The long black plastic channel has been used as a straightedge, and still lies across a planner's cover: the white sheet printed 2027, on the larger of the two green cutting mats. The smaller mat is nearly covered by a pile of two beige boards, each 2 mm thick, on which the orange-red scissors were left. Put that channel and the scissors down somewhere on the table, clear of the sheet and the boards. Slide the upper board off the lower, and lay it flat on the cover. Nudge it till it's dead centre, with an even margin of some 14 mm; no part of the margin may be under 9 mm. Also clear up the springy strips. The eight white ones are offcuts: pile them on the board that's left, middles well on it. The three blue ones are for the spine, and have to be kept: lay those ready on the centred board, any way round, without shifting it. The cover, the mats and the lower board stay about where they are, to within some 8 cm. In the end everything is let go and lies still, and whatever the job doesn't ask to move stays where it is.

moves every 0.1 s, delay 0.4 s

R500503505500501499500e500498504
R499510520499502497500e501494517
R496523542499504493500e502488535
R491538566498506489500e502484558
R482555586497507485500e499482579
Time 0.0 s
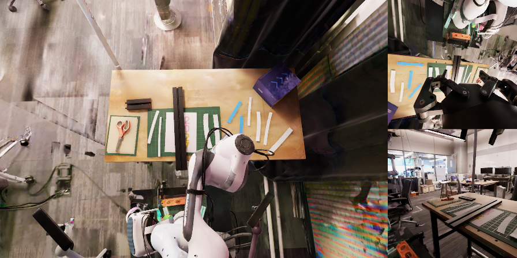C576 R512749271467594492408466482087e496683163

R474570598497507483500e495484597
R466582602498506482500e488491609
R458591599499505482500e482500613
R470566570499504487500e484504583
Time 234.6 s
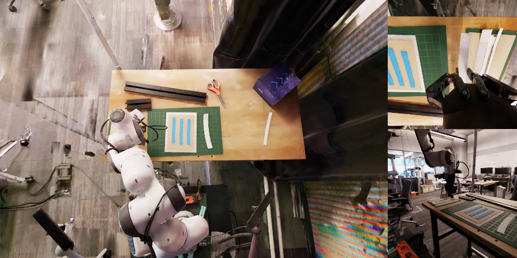C576 R416815319496600501400496499026e468689230

R470501498499503495490
R473502498499503495490
R474502499499504495490
R476502498500504495490
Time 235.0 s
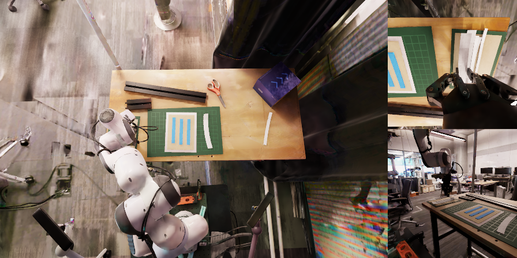C576 R403815318496600500400496500026e463692232

R480502499500503495490
R488501499500503496490
R493503499500503496490
R497505498500503496490
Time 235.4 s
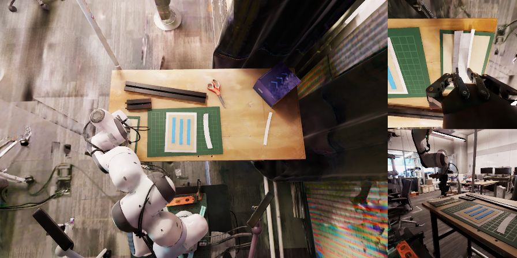C576 R395815317496600500400496501026e460694233

R498507498499503496490
R497508497500503496490
R496508497500503496490
R495508497500503496490
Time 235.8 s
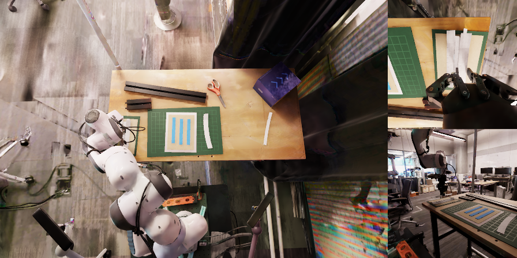C576 R390816318496600500400496501026e457696235

R496506498500503496490
R498504499501503496490
R500502499501502496490
R501500499501502496490
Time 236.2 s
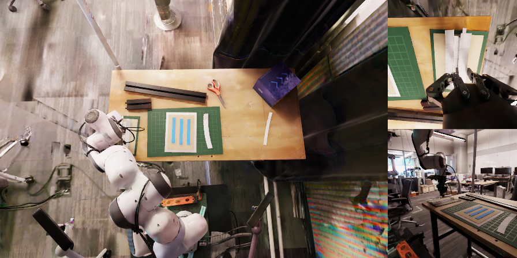C576 R389819317497600499400497501026e456697236

R501499498501502496490
R502499498501503496490
R501500497500502497490
R501500497
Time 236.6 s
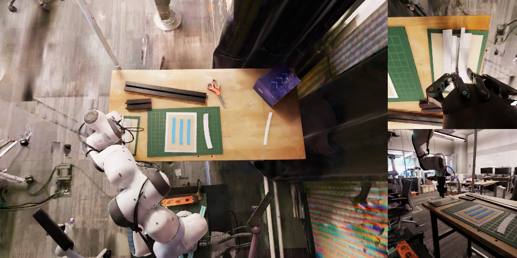C576 R388820317497600499400497501026e455698237

hold
hold
hold
hold
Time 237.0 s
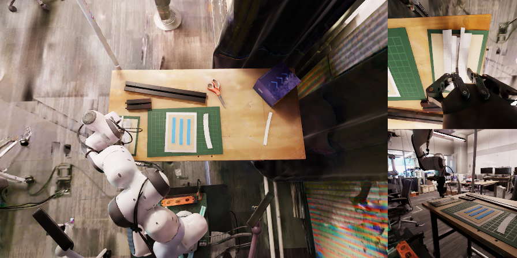C576 R388820317499600500400499503026e455698237

hold
R501503501
R501507501
R501508501
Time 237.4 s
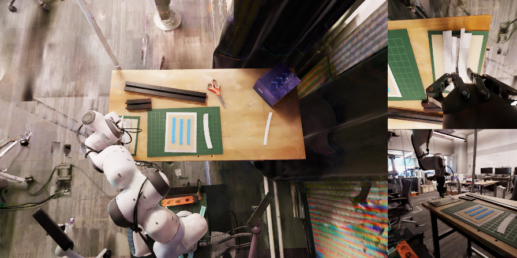C576 R388820317500600500400500503026e455699237

R500508501
R500506502
R499504503
R499502503501500501514
R499501503501500501511
R499500503502500501511
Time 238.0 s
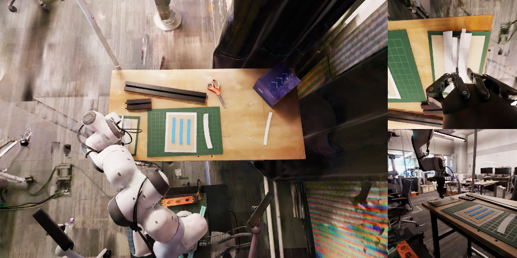C576 R388822316501600499400501503026e454699237

R499500503
R507488503
R515476502
R531477502501501501500
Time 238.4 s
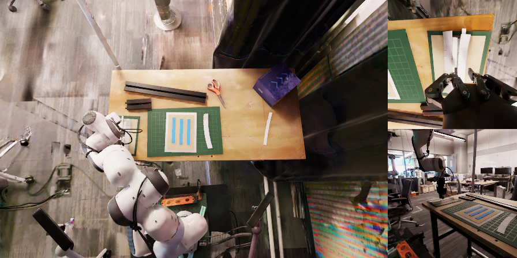C576 R388823316501600499400501503034e454700237

R544480500
R555487495499500500500
R547492491
R546494490
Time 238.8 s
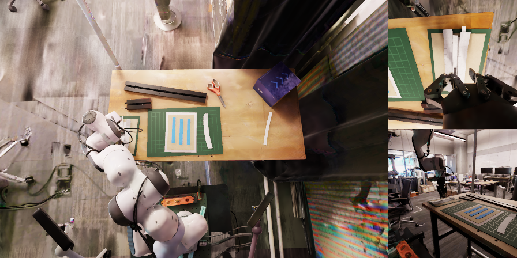C576 R389821318500600500400500504037e455699237

R545495490500499501500
R549496490
R541496490
R543495491
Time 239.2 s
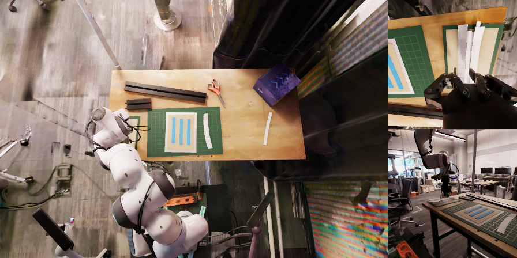C576 R401818321501600500400501507037e460695235

R544495491500498502500
R549495491
R540495491500499503500
R540495491500499503500
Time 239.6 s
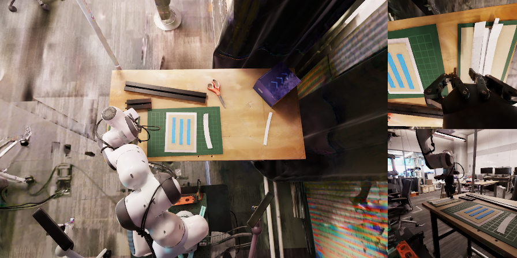C576 R414818321502600500400502508037e464692234

R541495490500499503500
R545495491500499503500
R537495491500499503500
R538495491500499504500
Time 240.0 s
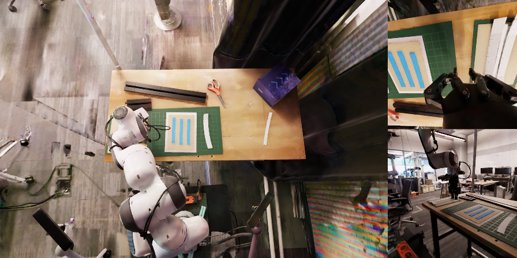C576 R428818322503600500400503509037e469690232

R539495491500499504500
R544495491500499504500
R536495491500499503500
R537495491500499503500
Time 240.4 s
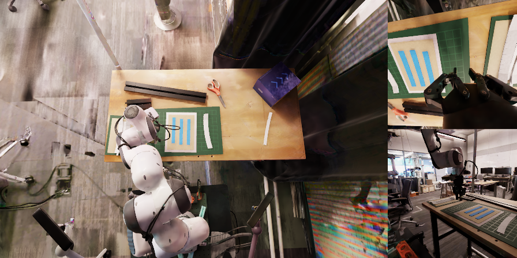C576 R439818323503600500401503510037e473688230

R538495491501499503500
R541496492501499504500
R535496492501499504500
R531496492501499504500
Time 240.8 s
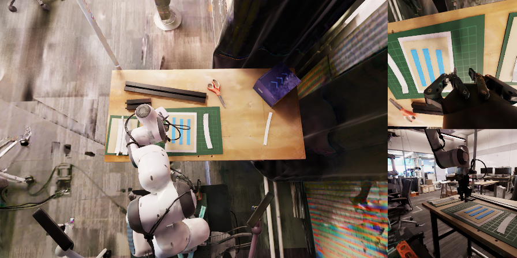C576 R451817324503600499401503512037e476687229

R525496492501498503500
R521496491501498503500
R518496491500498503500
R515496492501498503500
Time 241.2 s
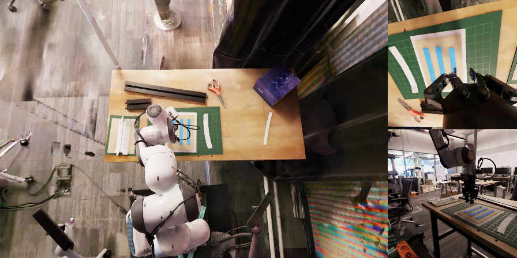C576 R463817324503600499401503513037e479686228

R513496492501498503500
R511496492501498503500
R510496492501498504500
R509496492501499504500
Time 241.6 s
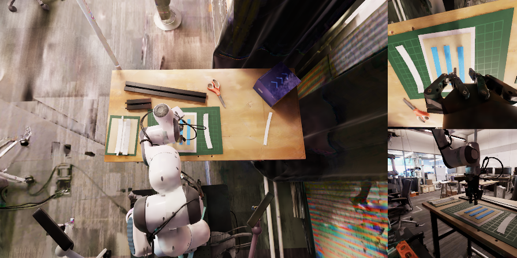C576 R470817324503600499401503513037e481686228

R509496492501499504500
R507496492501498503500
R504496492501498503500
R501496492501498503500
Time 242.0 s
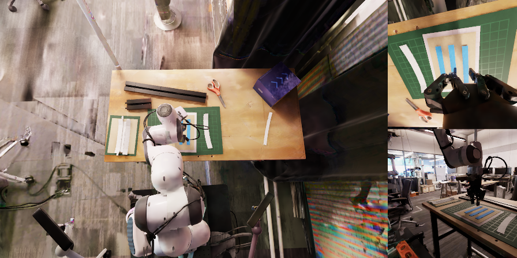C576 R474817324503600499401503513037e482685228

R500496492501498503500
R500496492501498503500
R500496492501498503500
R500496493501499503500
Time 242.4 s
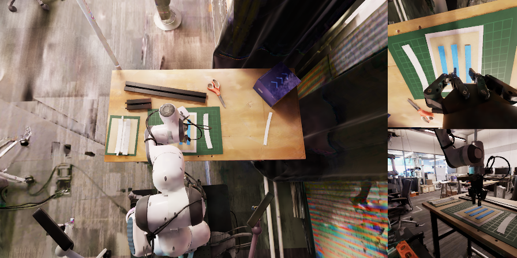C576 R476817325503600499401503514037e482685228

R500497495
R499498497
hold
hold
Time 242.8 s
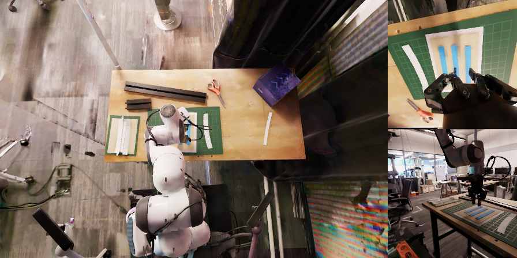C576 R476817324501600499401501513037e482685227

R499502502
R499502502
R499502502
R499502502
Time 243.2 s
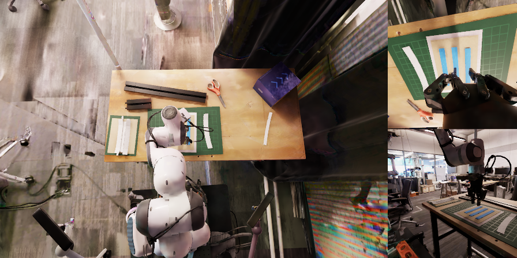C576 R476816322500600500401500512037e483684225

R499502502
R499502502
R499502502
R514502503
R529501503
R543501504
R539500504
R541500504500501500500
R541500504
R545500505500502500500
R537500505
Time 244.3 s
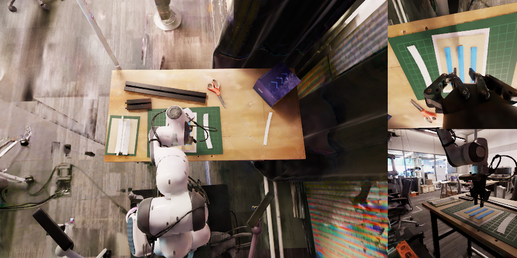C576 R483816323500600500401500512037e484684225

R539500506
R541500507
R546500507
R538500507
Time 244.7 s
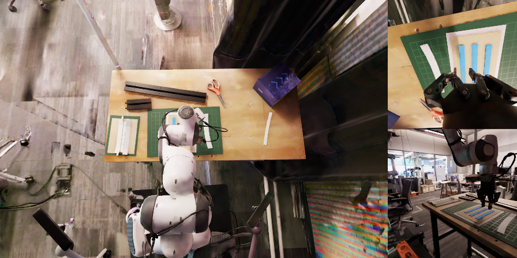C576 R495816323500600500401500514037e487684225

R540500507499501500500
R541500507
R546500507499501500500
R538500505
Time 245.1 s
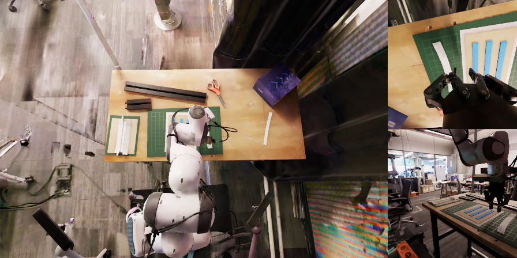C576 R507816324500600500401500515037e489685227

R540500505499501500500
R541500505
R546500505498501500500
R538500504
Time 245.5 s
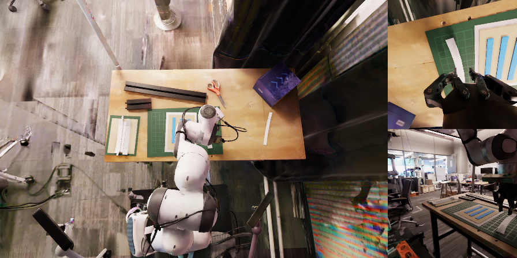C576 R519816325500600501401499516037e492686229

R540500504
R541500504497501500500
R546499505
R538499504
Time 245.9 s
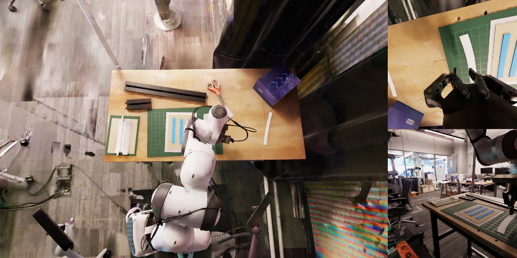C576 R531816326500600502402500517037e494687231

R539500504498501501500
R541500504
R546500504497501501500
R538500503497501501500
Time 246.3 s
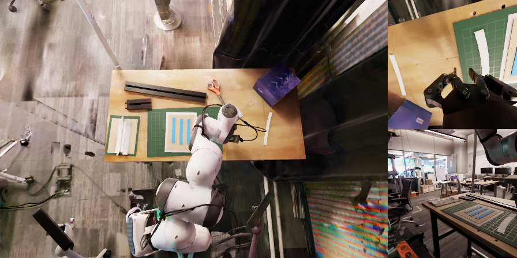C576 R543817327501600502402501518037e497689234

R540500504497501501500
R541500504498501501500
R546500504
R538500503497501502500
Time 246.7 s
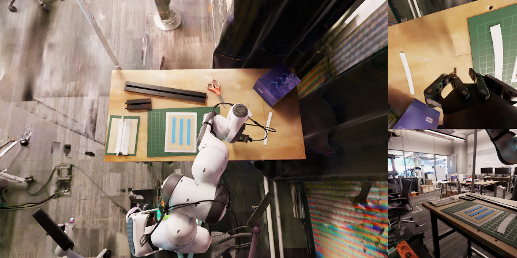C576 R555816327501600502402501520037e501692237

R540500503497501502500
R542500505497501502500
R546500506
R538500505
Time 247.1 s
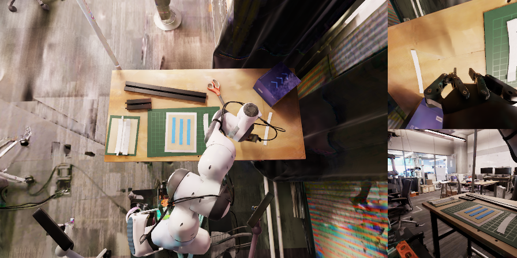C576 R567816328501600502402501521037e505695240

R540501504
R542501504498501501500
R547501505
R538501504
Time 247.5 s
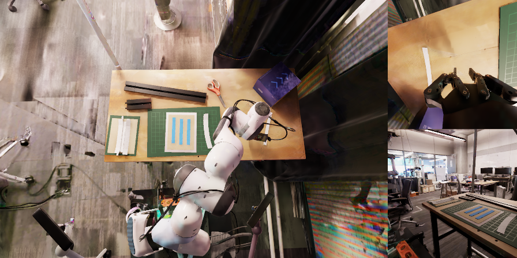C576 R579816329501600502402500522037e509699244

R539504504
R536506504
R535507505498501502500
R532507504
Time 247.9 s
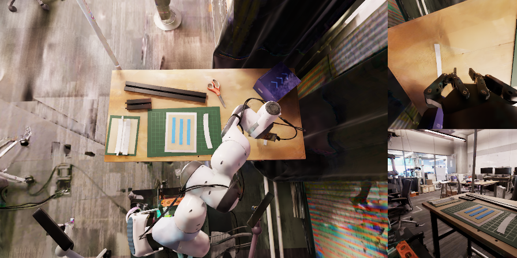C576 R591816330501600502403501523037e514704247

R526506504
R520507504
R515507504
R511507503
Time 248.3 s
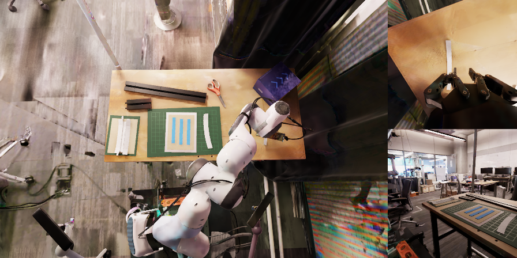C576 R601818330501600501403501524037e520710249

R509506502
R508506501
R508505501
R508505501
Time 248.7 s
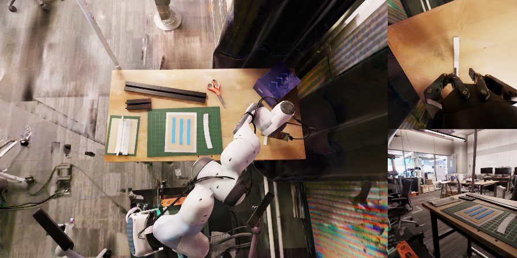C576 R607820331502600501403501524037e523715251

R506503500
R504502500
hold
hold
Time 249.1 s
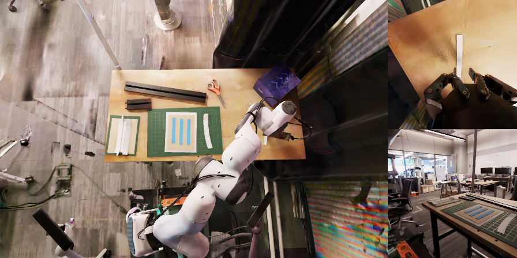C576 R610822331502600501403502524037e525718252

hold
hold
hold
hold
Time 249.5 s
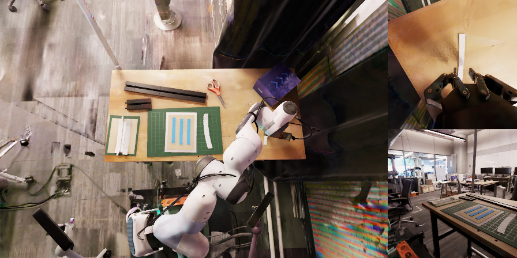C576 R611823332502600501403502524037e526719253

hold
R501507500
R501514500
R501516500
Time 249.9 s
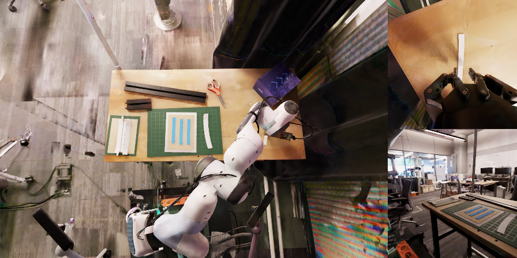C576 R611823332500600500403500524037e527720252

R502515500
R502511501
R503508502
R503506503
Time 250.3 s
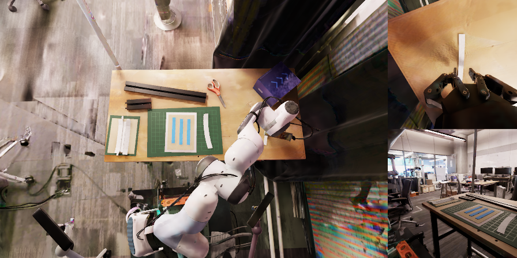C576 R611825331499600499403499524037e528721253

R503506504
R503506504502500498500
R503506503502500498500
R503506503502500498463
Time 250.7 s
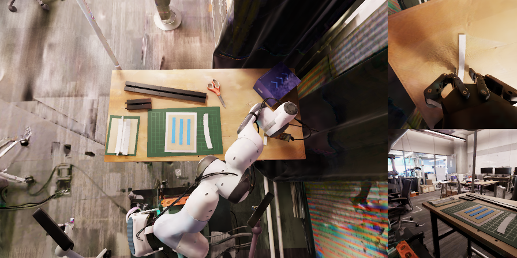C576 R611828331498600498403498524037e528723253

R503506503502500498463
R503507503502500498466
R501507502502500498476
R499508502501500499484
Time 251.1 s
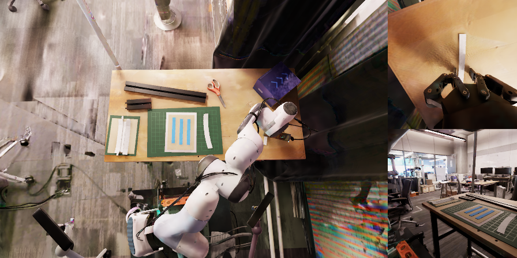C576 R611829331498600498403499524035e528723254

R499508502501500499484
R499493502501500499484
R499477502
R485464501
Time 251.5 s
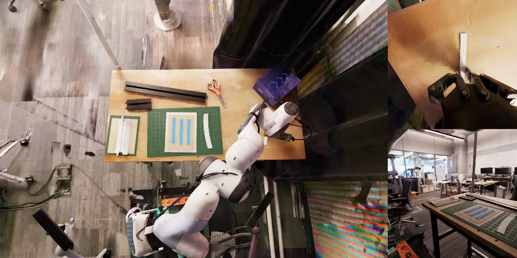C576 R612828331499600499403499524016e528723253

R470452499
R455457495500499499490
R444468488
R440480482
R455488479497502499490
R458492478498502498490
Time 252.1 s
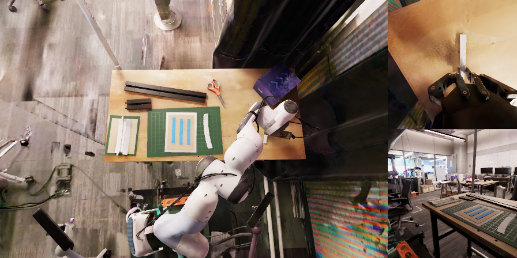C576 R609823334500600501403499523016e526720253

R458492478498502498490
R454491478498502497490
R462489480498502497490
R460488481499502497490
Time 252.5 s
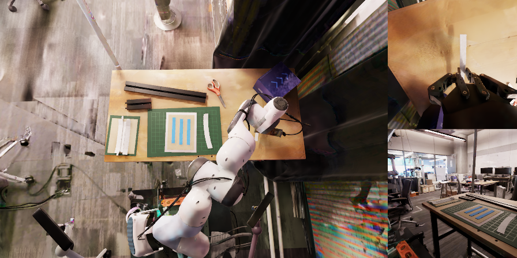C576 R594818335498600501402497520016e519711250

R458488481499502497490
R454489480499502497490
R463489481499502498490
R461489482
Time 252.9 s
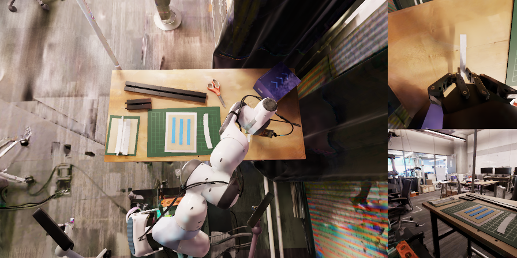C576 R582819334498600501402498519016e513705248

R460489482500502497490
R455489482500501497490
R463490483500501497490
R461490483
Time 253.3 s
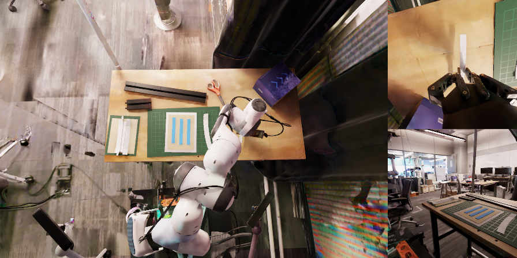C576 R570819333498600500402498518016e508700245

R460490483
R455490483
R464490485
R462490485500501498490
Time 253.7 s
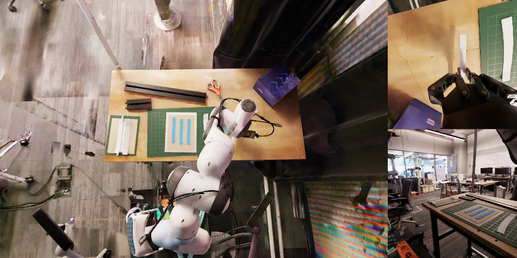C576 R559818332498600500401498517016e504696242

R460490485
R456491485
R465491486
R463491485501501498490
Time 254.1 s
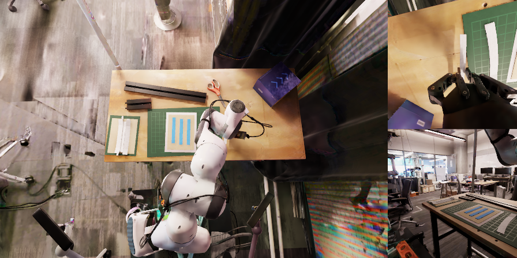C576 R547818330498600500401498516016e500693239

R462491485
R456491485
R466491486
R464491486501501498490
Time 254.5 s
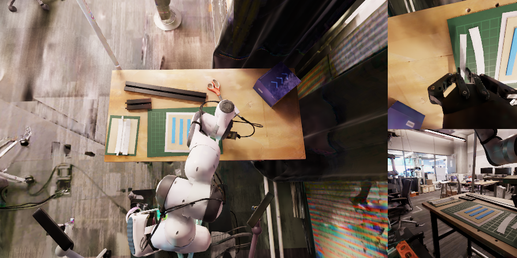C576 R535818330498600499401498515016e496691236

R463492486
R458492486
R467492487
R465492487501501498490
